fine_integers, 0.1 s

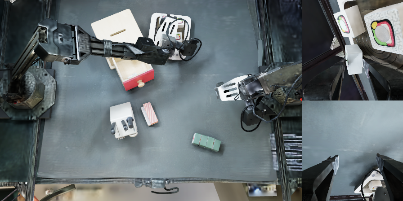R -18 -226 108, 21 20 -96, -27 95 14, 54. L 250 -34 69, 83 -10 -55, -51 30 -81, 22. Camera -282 14 964, 26 1 -97, -1 -100 -1
-1789,-22649,10753,-3738,28653,2513,5422,25040,-3387,6883,-13002,18692,-8085,2201

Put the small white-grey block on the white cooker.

-6043,-21869,10354,-6755,27856,2518,5532,25654,-2825,6566,-13040,18480,-8075,1726
